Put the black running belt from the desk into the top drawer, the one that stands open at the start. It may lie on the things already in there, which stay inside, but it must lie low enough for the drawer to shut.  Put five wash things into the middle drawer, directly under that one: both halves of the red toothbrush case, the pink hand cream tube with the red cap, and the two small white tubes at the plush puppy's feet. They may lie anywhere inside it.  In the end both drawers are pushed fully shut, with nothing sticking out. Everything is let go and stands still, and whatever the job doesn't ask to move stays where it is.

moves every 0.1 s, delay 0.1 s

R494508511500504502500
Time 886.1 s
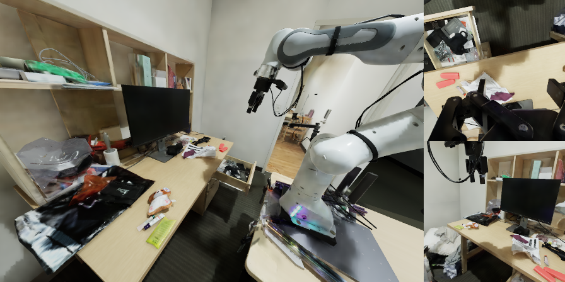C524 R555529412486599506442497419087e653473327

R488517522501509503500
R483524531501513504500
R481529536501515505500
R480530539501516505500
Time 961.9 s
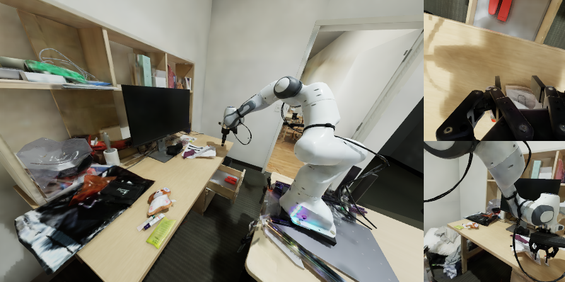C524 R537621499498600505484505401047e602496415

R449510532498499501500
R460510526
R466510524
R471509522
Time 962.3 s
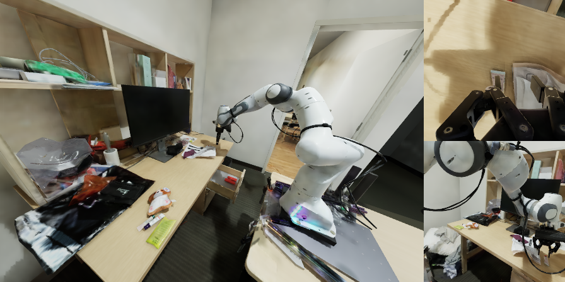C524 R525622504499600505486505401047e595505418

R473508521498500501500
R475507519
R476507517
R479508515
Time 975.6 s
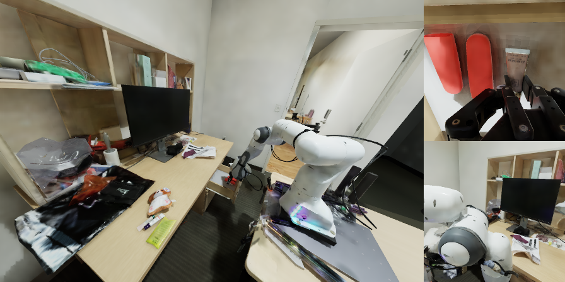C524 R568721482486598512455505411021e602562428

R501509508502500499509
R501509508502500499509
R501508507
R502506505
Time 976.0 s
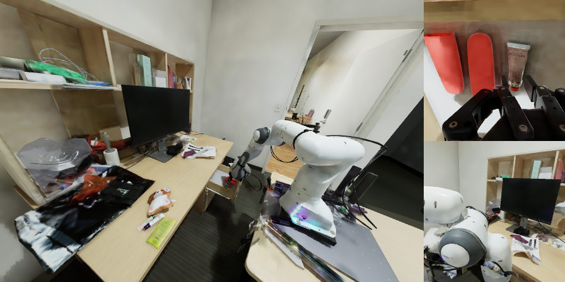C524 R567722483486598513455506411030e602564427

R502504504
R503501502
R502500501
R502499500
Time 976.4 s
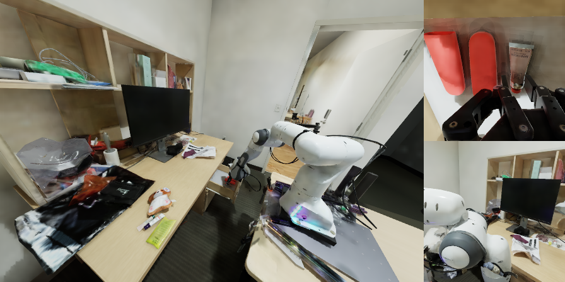C524 R567723484487598514455507411030e601566427

hold
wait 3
R501474498
R503449497499500500500
R505426496498500500500
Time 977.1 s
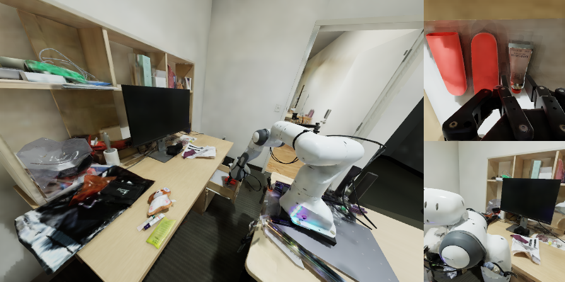C524 R568722485487598515455507411030e601564427

R508408493
R508424489497501500500
R509422480496501500500
R509421472494501499500
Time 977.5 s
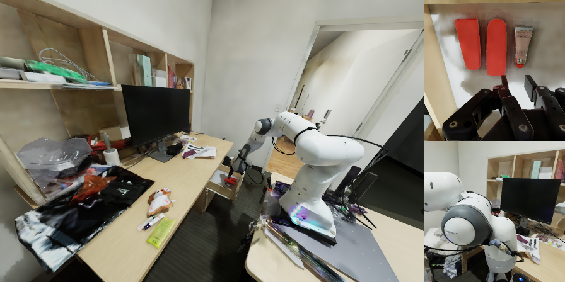C524 R568703488487598515456508411030e601546430

R505416465493501498500
R503432468493501498500
R500428464492502497500
R497425459492502497500
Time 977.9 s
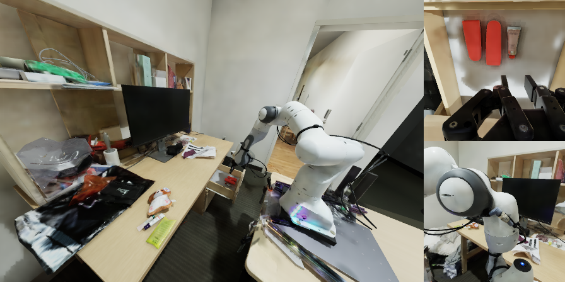C524 R569685484489599512457506410030e601527428

R495419454492502496500
R497435461493502497500
R494436456494499496500
R491437452495497496500
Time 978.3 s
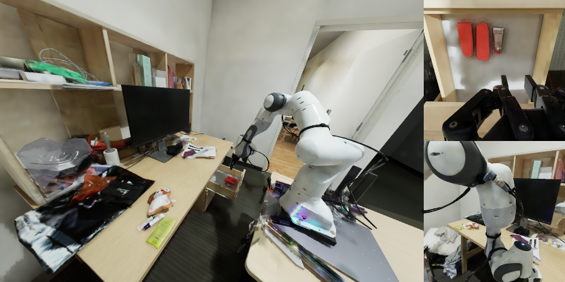C524 R566668476492599506458502409030e601509422

R484438444496494496500
R479437439497492496500
R477439436498490496500
R477440436499489496500
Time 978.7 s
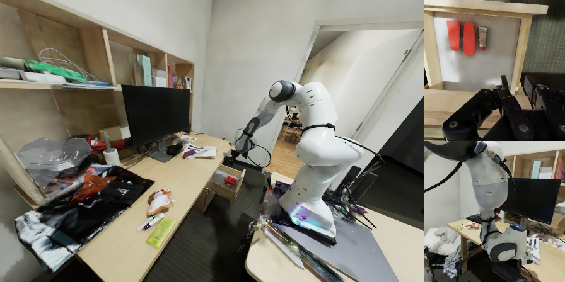C524 R559654464494600502465500406030e600495413

R478443436499489496500
R479445437500489495500
R482451443500490495500
R485458449500491496500
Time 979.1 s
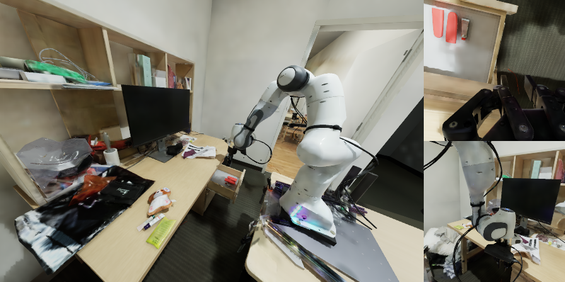C524 R548640447496600500478499402030e597483401

R486463455501493496500
R486469458501493497500
R484473459501492497500
R483475459501491498500
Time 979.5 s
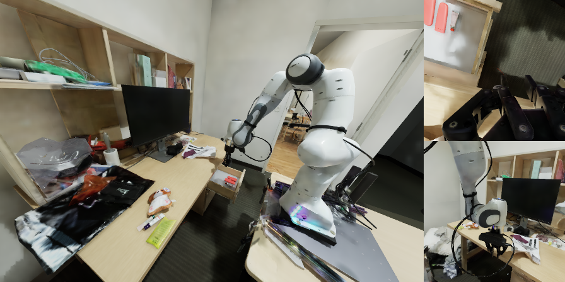C524 R540632435498600499489499401030e596476392

R481477459501490498500
R480479460501489498500
R480481461502488498500
R479484462502488499500
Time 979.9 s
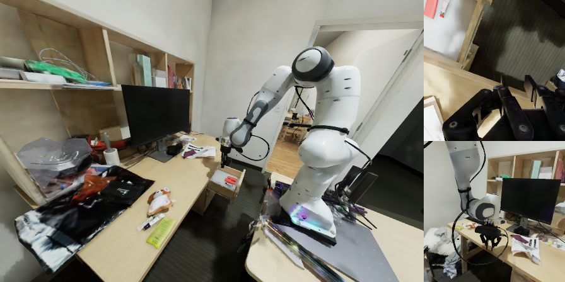C524 R532627423499600498501498400030e595474386

R478486463502488499500
R478488463502488499500
R477489465502488498500
R475489466502487498500
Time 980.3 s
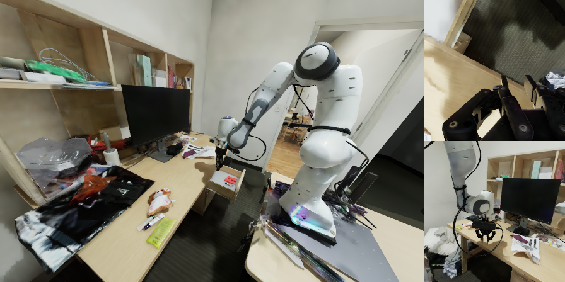C524 R522625411499600498514498401030e592473382

R473489468503487498500
R471490470503487499500
R471492470503487499500
R470494471503487499500
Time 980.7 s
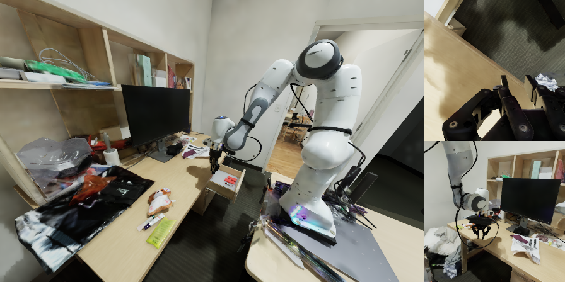C524 R513623399499600498527498404030e589473379

R469496470502488499500
R468497470502488499500
R467498470502488499500e482507497
R466498470502488499500e481508497
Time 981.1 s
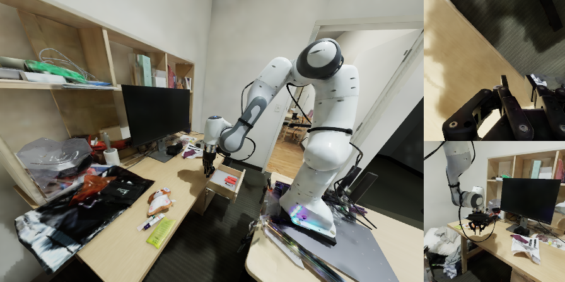C524 R504622388499600498540499408030e585474377

R466498470502488499500
R466498471502487499500
R466499473502487500500
R465500473502487500500
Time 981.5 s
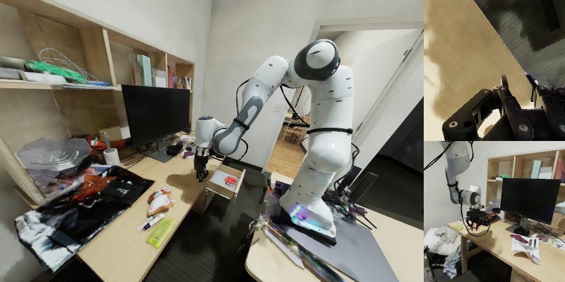C524 R494621377500600498551499414030e580476375

R465500473502486500500
R464499472502486499500
R463499471502486499500
R463498471502486500500
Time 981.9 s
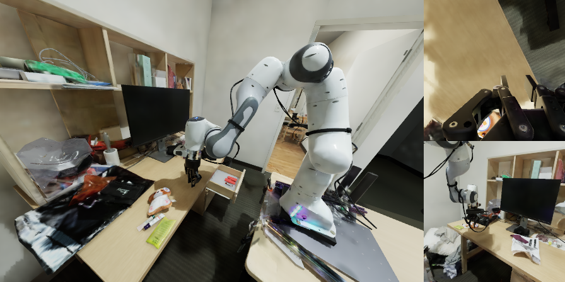C524 R484620366500600498562499421030e574479374

R462499471502486500500
R462499471502486500500
R462499471502486500500
R461500471502485500500
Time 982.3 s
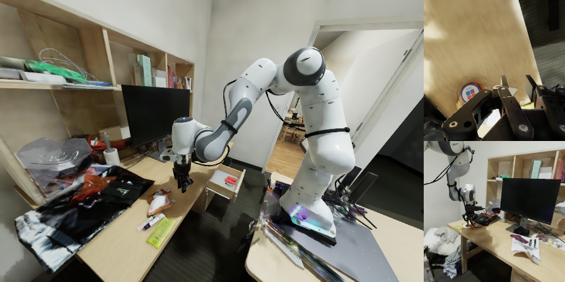C524 R475619355500600499572499430030e568484373

R461501471502485500500
R461502471502486500500
R460505471501490501500
R460507472501494501500
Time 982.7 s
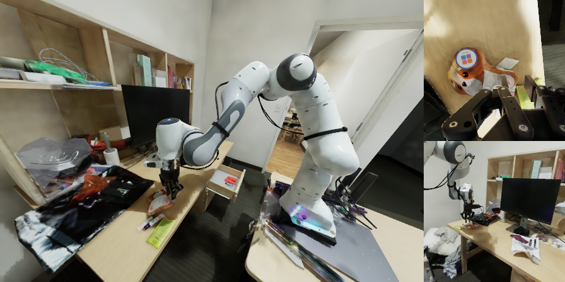C524 R465619344501600499581498441030e561489371

R462508474502497501500
R469507483502498501500
R472507488503499501500
R475507492504501501500
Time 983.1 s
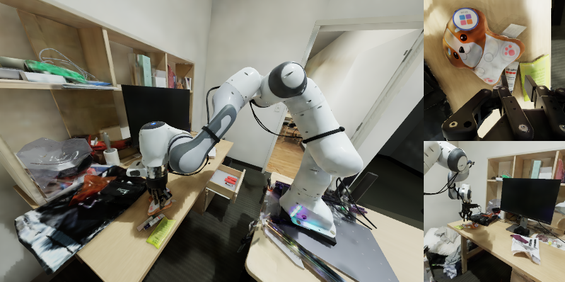C524 R457621334501600497583497445030e554496369

R477506495504501501500
R479506495504502501500
R482505497504502501500
R484504499504502501500
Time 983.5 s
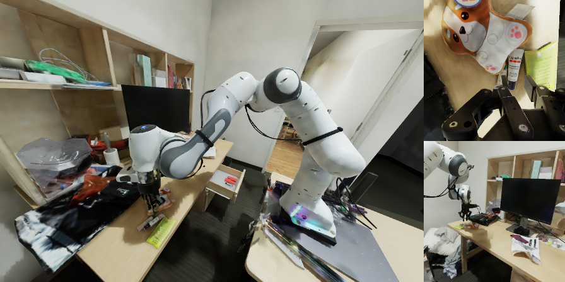C524 R452623330502600497584497446030e551501366

R485503501504502501500
R486502502504502502500
R486501502504502502500e494507491
R487501502504502502500
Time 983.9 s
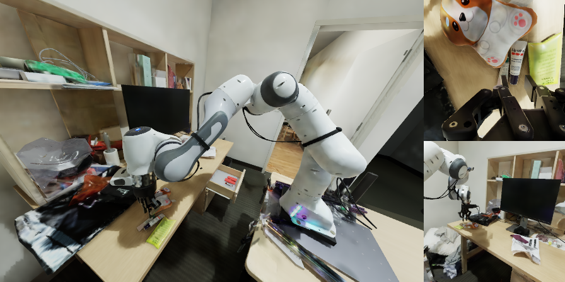C524 R449624327502600496584497446030e549503365

R490500503504502501500
R492500503503503501500
R494499505503503501500
R495499506503503501500
